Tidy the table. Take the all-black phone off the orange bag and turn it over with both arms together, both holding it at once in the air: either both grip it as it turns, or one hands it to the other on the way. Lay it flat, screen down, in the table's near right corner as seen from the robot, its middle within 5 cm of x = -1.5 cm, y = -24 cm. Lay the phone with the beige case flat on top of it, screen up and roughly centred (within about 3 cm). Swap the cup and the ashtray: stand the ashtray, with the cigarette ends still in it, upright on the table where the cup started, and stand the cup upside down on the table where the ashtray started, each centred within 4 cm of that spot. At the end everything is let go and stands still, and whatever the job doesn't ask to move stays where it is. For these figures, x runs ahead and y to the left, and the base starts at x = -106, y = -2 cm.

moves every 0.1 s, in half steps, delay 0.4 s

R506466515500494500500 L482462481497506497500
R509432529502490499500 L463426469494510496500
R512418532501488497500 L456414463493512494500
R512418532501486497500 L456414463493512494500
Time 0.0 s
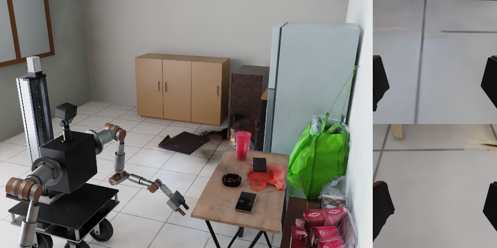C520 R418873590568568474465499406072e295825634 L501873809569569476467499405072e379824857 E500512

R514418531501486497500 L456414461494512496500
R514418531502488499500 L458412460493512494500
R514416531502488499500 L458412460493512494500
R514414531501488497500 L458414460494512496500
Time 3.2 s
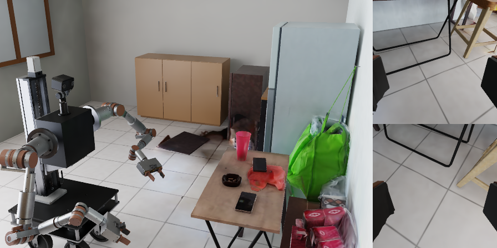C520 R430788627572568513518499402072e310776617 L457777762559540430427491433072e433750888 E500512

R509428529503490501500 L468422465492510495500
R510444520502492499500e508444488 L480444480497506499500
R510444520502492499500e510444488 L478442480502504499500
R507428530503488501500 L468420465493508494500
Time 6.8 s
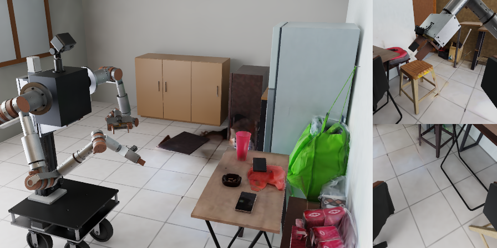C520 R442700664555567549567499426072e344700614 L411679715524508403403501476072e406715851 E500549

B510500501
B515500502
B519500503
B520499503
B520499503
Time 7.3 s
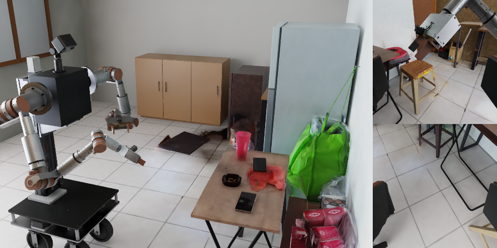C520 R443700664555567549567499426072e345700614 L411679715524508403403501476072e407715851 E500554

B520499503
B520499504
B520499504
B519499504
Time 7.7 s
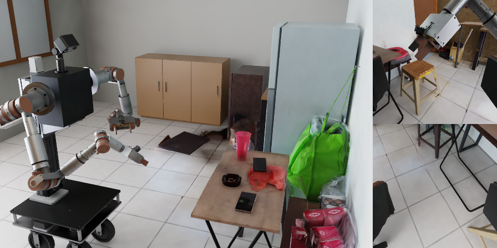C520 R447700663555567549567499426072e349700612 L415679714525508403403501475072e410715850 E500554

B519499504
B519499504
B520498503
B520498503
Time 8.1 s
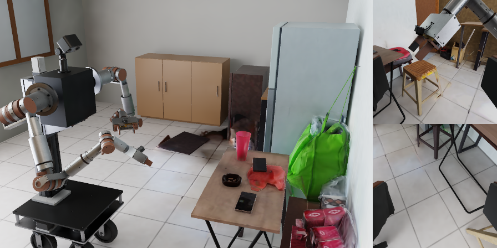C520 R453700663555567550568499427072e355700611 L421679713525508404403501475072e415715848 E500554

B520498503
B520498504
B520498504
B520498504
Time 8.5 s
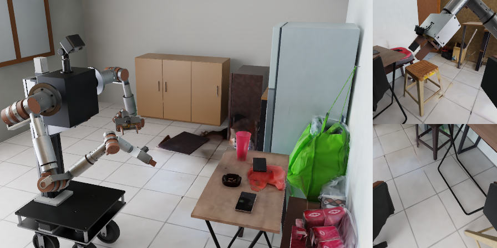C520 R457700662555567550568499427072e360700610 L425679712526508404403501474072e418715848 E500554

B520498504
B520499503
B520499503
B520499504
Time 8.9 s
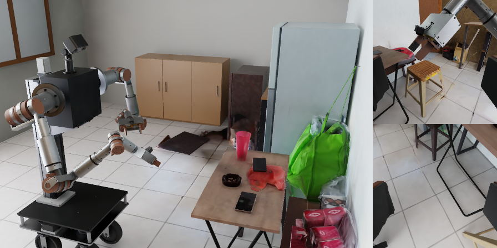C520 R462700661554567550569499427072e365700608 L430679711527508404404501473072e422715846 E500554

B520499504
B519498504
B519498504
B519498503
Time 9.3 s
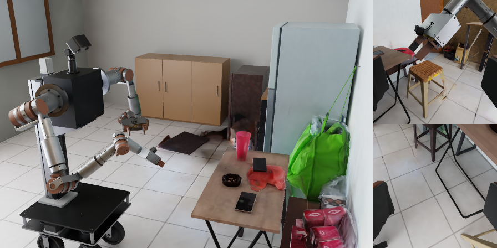C520 R467700660554567551569499428072e371700607 L435679710527508404404501473072e426715845 E500554

B520499503
B520499503
B520499504
B520499504
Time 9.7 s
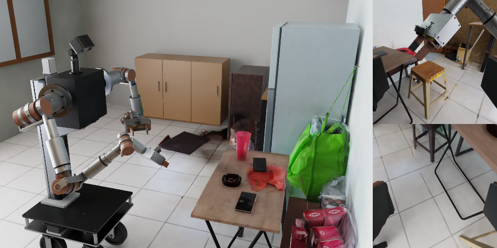C520 R473700659554567551570499428072e376700605 L439679709528508404404501472072e430715844 E500554

B520499504
B520499504
B520499504
B520499503
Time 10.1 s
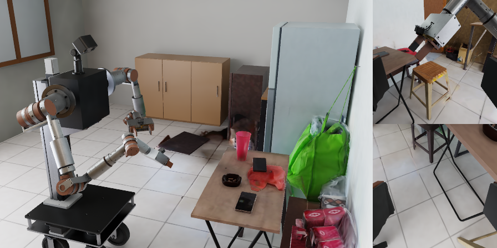C520 R478700658553567551570499429072e382700604 L445679708529508404404501471072e434715843 E500554

B520499503
B519499503
B519499504
B519499504
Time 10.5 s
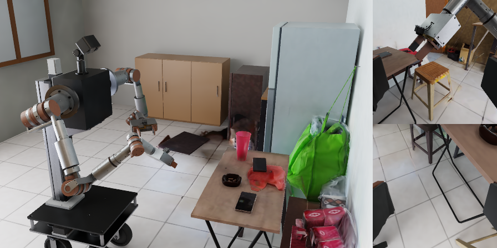C520 R483700658553567552571499429072e387700602 L449679707529508405404501471072e438715842 E500554

B520499504
B520499504
B520499504
B520499503
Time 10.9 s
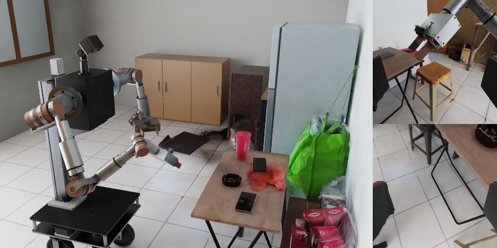C520 R488700657553567552571499430072e393700601 L454679706530508405405501470072e442715841 E500554

B520500503
B520500503
B520500504
B520500504
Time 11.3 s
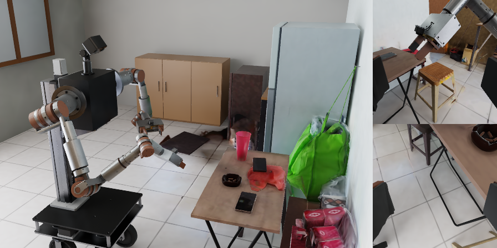C520 R493700656552567552571499430072e398700600 L459679705530508405405501470072e446715840 E500554

B520500504
B520500504
B520500503
B520500504
